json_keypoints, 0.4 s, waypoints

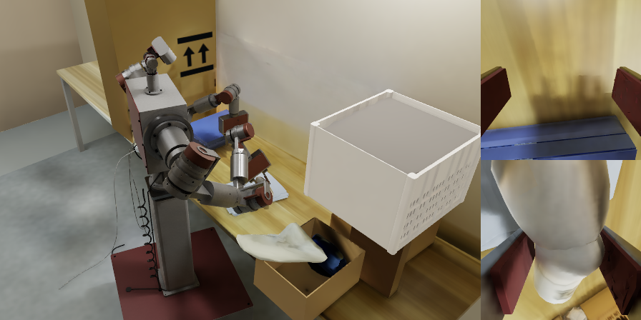R 440 -29 89, 46 -19 -87, 89 5 46, 40. L 440 355 104, -1 3 -100, -99 -14 1, 69. Camera -259 -1452 1308, 31 76 -56, 93 -38 0
{"right": {"points": [385.8, -6.3, 193.7, 413.8, -30.1, 75.6, 467.1, -27.3, 102.9]}, "left": {"points": [441.2, 350.7, 223.7, 395.7, 348.5, 104.1, 484.1, 361.1, 103.5]}}

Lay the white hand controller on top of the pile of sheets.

{"right": {"points": [351.3, 27.6, 185.4, 402.6, 21.7, 76.7, 418.9, 28.7, 85.8]}, "left": {"points": [441.3, 351.1, 223.8, 395.1, 348.6, 104.3, 484.1, 361.4, 103.5]}}
